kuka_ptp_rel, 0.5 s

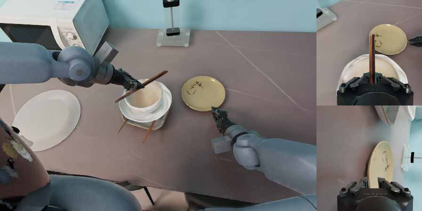R joints -144 -15 63 108 -4 -14 20, 500 -316 43, 80 27 -53, 50 18 85, 25. L joints 118 62 -79 -106 -124 25 -12, 520 -34 195, 36 -44 -82, -77 -64 0, 13. Camera 9 -211 858, 53 13 -84, 7 -99 -11

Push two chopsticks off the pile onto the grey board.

R: GRIP(25.7)
L: PTP_REL {A1 -1.07, A2 0.27, A3 1.82, A4 -0.17, A5 -1.26, A6 -2.17, A7 -0.14}
L: GRIP(0.0)
